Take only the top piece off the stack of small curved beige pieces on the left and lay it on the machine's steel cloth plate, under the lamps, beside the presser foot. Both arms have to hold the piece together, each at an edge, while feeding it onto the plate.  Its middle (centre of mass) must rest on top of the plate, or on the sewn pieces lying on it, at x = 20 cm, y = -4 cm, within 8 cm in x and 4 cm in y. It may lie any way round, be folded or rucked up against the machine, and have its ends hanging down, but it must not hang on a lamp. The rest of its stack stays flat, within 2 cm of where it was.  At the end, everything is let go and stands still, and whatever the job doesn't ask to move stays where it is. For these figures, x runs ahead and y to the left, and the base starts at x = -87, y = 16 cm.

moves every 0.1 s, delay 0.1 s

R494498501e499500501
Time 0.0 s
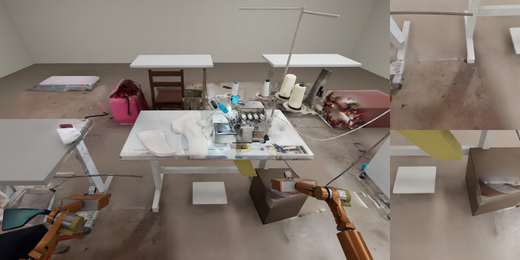C536 R604686400498568573600500502084e611650264 L382694387501566575600500498084e377651248 E500536

R477495505501498502500e495500504 L501499501
R456490509502495504500e492499508 L501498501
R436483511503493505500e489499512 L501499501
R418477511505491505500e486498516 L501499501
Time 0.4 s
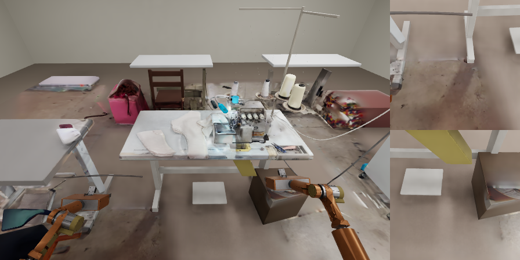C536 R593683403494567574600502507084e610649266 L382694387501566575600500498084e377651248 E500536

R403473508505489506500e484497519 L501499501
R391469502505487507500e482496522
R383465495506486507500e481495524
R379464485506484506500e481493526
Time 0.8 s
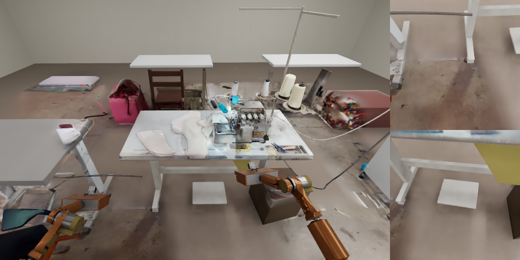C536 R551672404475560576597509524084e604648274 L382694387501566575600500498084e377651248 E500536

R378465474505483506500e480492528
R379467464505483505500e479490529
R385471454505482504500e479488529
R394476446505482503500e480487529
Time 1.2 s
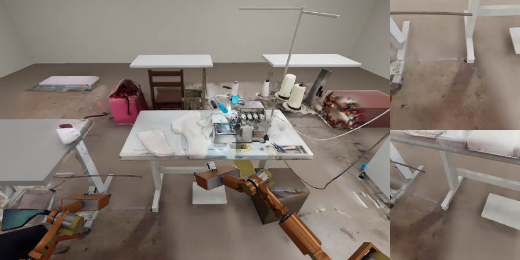C536 R501659391453552571587513548084e597644285 L382694387501566575600500498084e377651248 E500536

R405484441504482502500e481485529
R417490438504483500500e481484529
R430497438504484499500e482483528
R442503440504485498500e483483526
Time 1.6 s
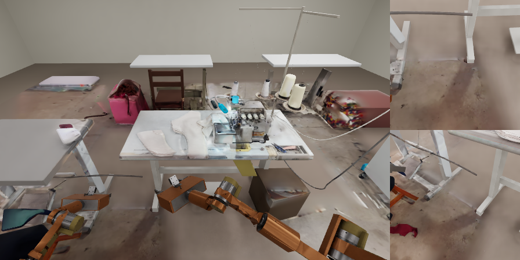C536 R464655366435547560572511569084e590639297 L382694387501566575600500498084e377651248 E500536

R455509445503487497500e485482524
R465512451503488497500e486483522
R475514459503489497500e488484519
R482514466503491497500e489486516
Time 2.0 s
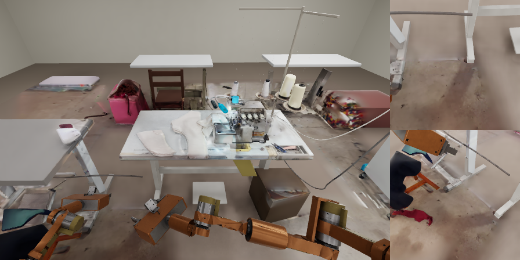C536 R447661344427548549558504582084e585632307 L383694387501566575600500498084e377651248 E500536

R488512474502494497500e490488513
R491508482501496498500e491491509
R494503490501497499500e494494505
R496499495e496498502
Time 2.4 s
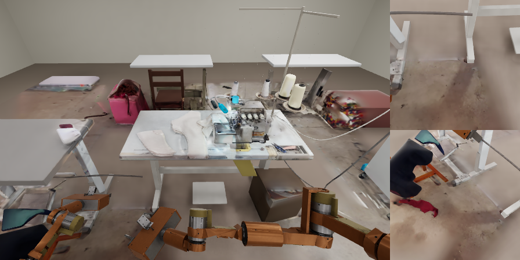C536 R444667335426550544551500586084e582628312 L383694387501566575600500498084e377651248 E500536

R497498498
R497497499
R497497499
R497497499
R497497498
R498499499
hold
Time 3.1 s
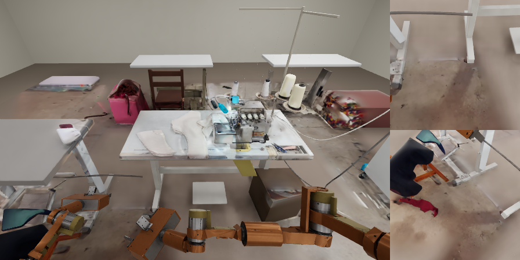C536 R443667334425550544550499587084e582627312 L383694387501566575600500498084e377651248 E500536

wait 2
L499500500e500500501
L496503498498501500500e497500501
L493506496496503501500e495499503
L489507494495504501500e492499504
L488508493494506500500e490498504
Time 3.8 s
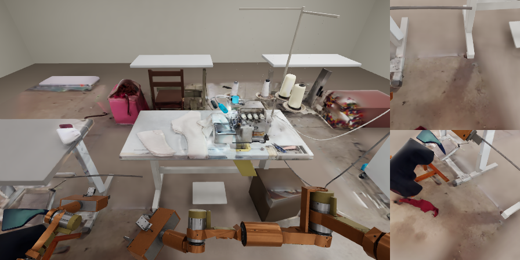C536 R443667334425550544550499587084e582627312 L381696385503569572600501494084e375651248 E500536

L487508491493508500500e488498506
L488506490493510499500e486497507
L491503489493512498500e484496507
L494499489494514497500e483496508
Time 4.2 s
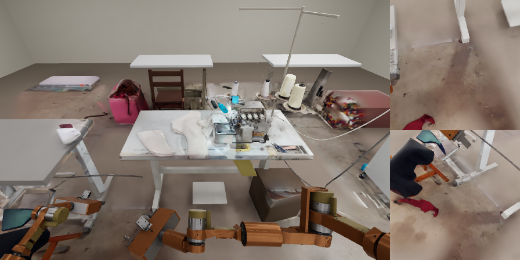C536 R443667334425550544550499587084e582627312 L376700381513576563598499480084e370650250 E500536

L496494489496516496500e483496507
L499488490499518495500e483495507
L502483490501519494500e483495507
L504477490503519494500e483494507
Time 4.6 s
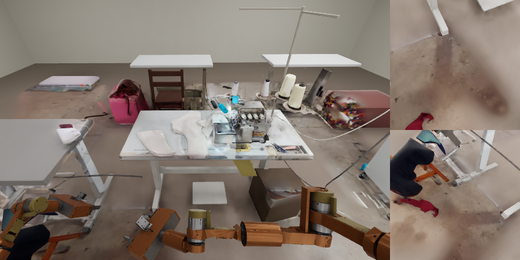C536 R443667334425550544550499587084e582627312 L376697376533578554589492456084e363648253 E500536

L506472491505520494500e483494507
L507468492507520493500e484494508
L506464493509519493500e485494507
L505464493510517494500e487494505
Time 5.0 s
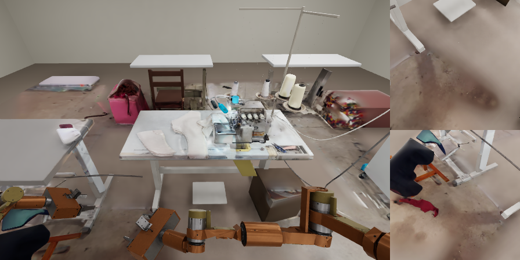C536 R443667334425550544550499587084e582627312 L379685372555569546571490430084e357645256 E500536

L505466493511515494500e488495504
L504468494511513495500e490495504
L502473494509511496500e492496504
L501480496507508497500e494497503
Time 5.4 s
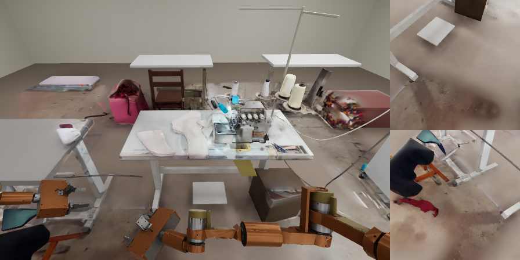C536 R443667334425550544550499587084e582627312 L381671369570558542553496415084e352643258 E500536

L500488498504504498500e496498502
L500495499e499499501
hold
hold
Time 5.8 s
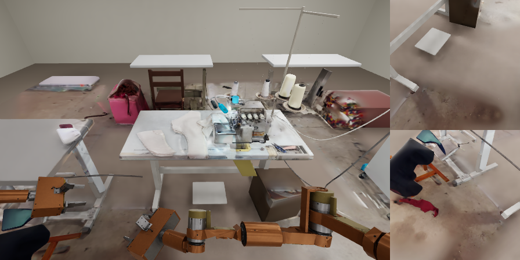C536 R443667334425550544550499587084e582627313 L381667368574554541548500413084e350643259 E500536

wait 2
B505501497
B510502495
B515503494
B518504495
B519505493
B518505493
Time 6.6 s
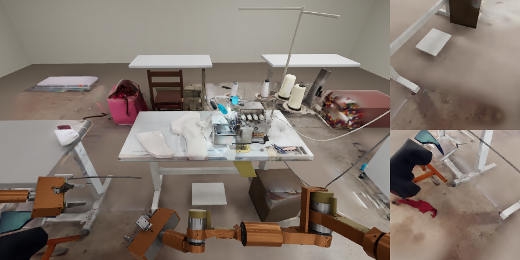C536 R443667334425550544550499587084e582627312 L381667368574554541548500413084e351643259 E500536

B518505493
B518505493
B518505493
B518505493
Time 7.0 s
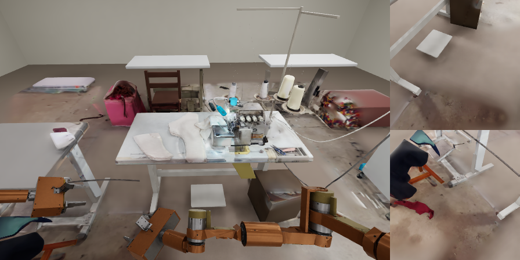C536 R443667334425550544550499587084e582627312 L381667368574554541548500413084e351643259 E500536

B518505493
B518504493
B518504493
B518504493
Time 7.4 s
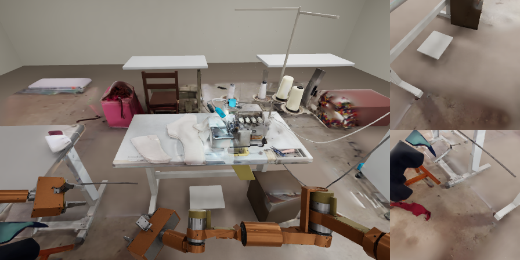C536 R443667334425550544550499587084e581627312 L381667368574554541548500413084e351643259 E500536

B519505493
B519505493
B519505493
B518505493
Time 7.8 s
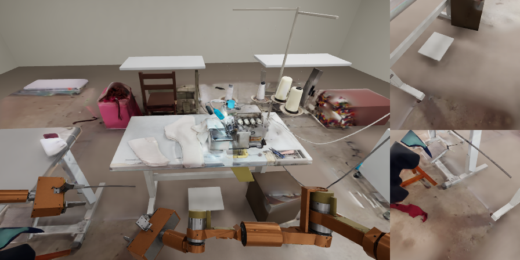C536 R443667334425550544550499587084e582627312 L381667368574554541548500413084e351643258 E500536

B518505493
B518505493
B518505493
B518504493
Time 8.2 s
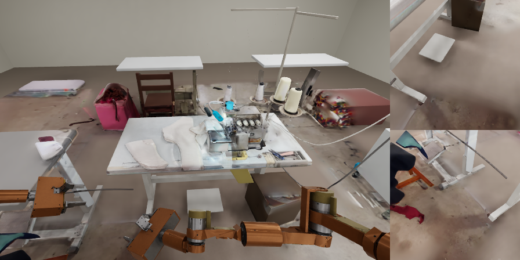C536 R443667334425550544550499587084e582627312 L381667368574554541548500413084e351643259 E500536

B518504493
B518504493
B518505493
B518505493
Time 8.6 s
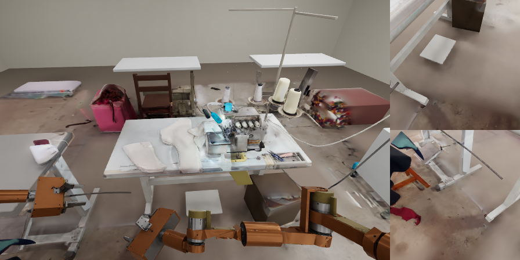C536 R443667334425550544550499587084e581627312 L381667368574554541548500413084e351643259 E500536

B518505493
B519505493
B519505493
B519505493
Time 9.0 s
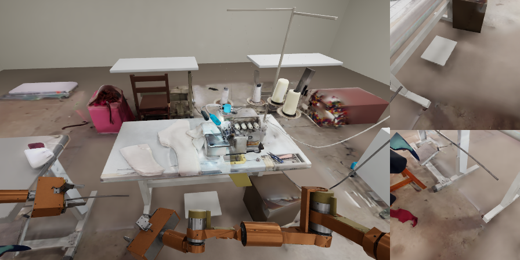C536 R443667334425550544550499587084e582627312 L381667368574554541548500413084e351643259 E500536

B518505493
B518505493
B518504493
B518504493
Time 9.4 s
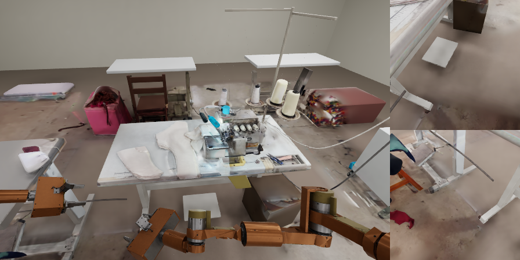C536 R443667334425550544550499587084e582627312 L381667368574554541548500413084e351643259 E500536

B518504493
B518505493
B518505493
B518505493
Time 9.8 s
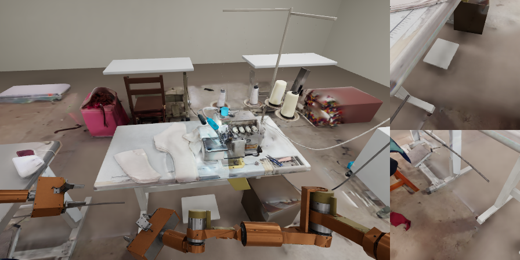C536 R443667334425550544550499587084e582627312 L381667368574554541548500413084e351643259 E500536

B518505493
B518505493
B518505493
B518505493
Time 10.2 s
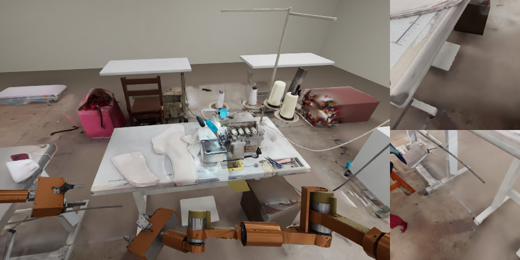C536 R443667334425550544550499587084e582627312 L381667368574554541548500413084e351643259 E500536

B519505493
B519504493
B519504493
B518504493
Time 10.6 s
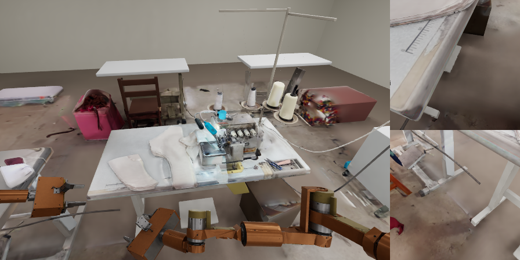C536 R443667334425550544550499587084e581627312 L381667368574554541548500413084e351643258 E500536

B518505493
B518505493
B518505493
B518505493
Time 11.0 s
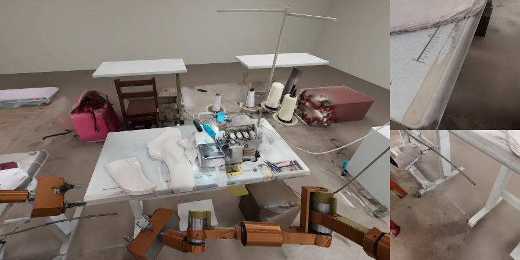C536 R443667334425550544550499587084e582627312 L381667368574554541548500413084e351643259 E500536

B518505493
B518505493
B518505493
B518505493
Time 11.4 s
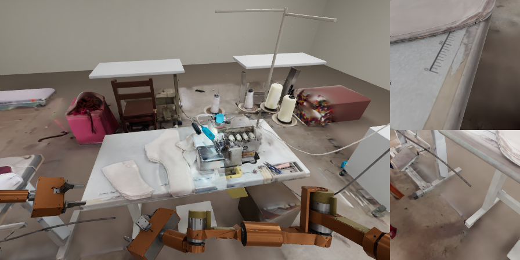C536 R443667334425550544550499587084e582627312 L381667368574554541548500413084e351643259 E500536

B518505493
B518504493
B518504492
B518504493
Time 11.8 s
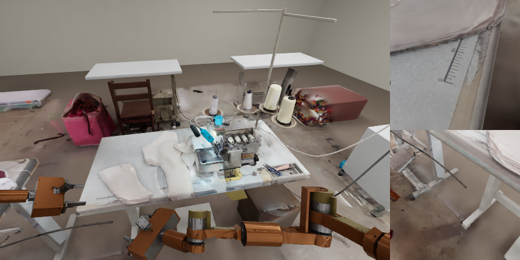C536 R443667334425550544550499587084e581627312 L381667368574554541548500413084e351643259 E500536

B518505493
B518505493
B518505493
B518505493
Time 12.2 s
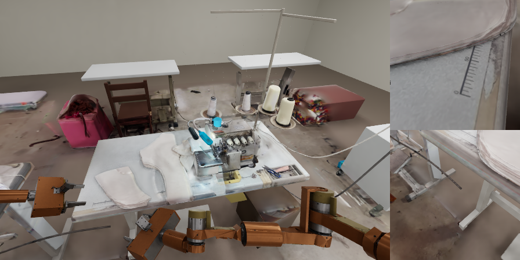C536 R443667334425550544550499587084e582627312 L381667368574554541548500413084e351643259 E500536

B518505493
B518505493
B519505493
B519504493
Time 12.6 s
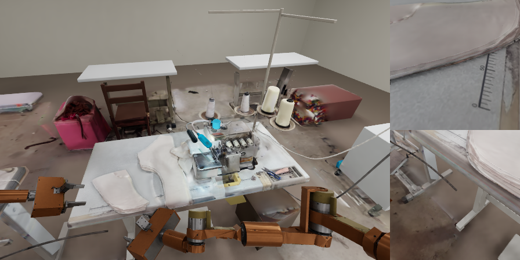C536 R443667334425550544550499587084e582627312 L381667368574554541548500413084e351643259 E500536

B519504493
B518504493
B518504493
B518504493
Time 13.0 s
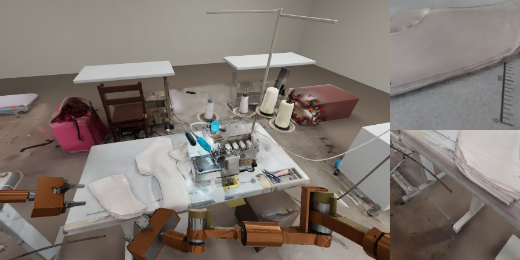C536 R443667334425550544550499587084e581627312 L381667368574554541548500413084e351643259 E500536

B518504493
B518505493
B518505493
B518504493
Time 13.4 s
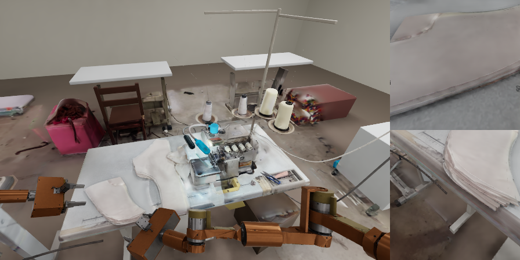C536 R443667334425550544550499587084e582627312 L381667368574554541548500413084e351643259 E500536

B518504493
B518504493
B518504493
B518504493
